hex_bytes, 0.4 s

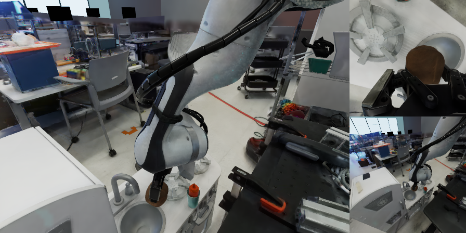R -64 549 427, -18 98 -7, -16 -10 -98, 59. Camera 631, 0 49 87, 100 0 0

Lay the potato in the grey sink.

7899BAADF8117BC8A6CAC
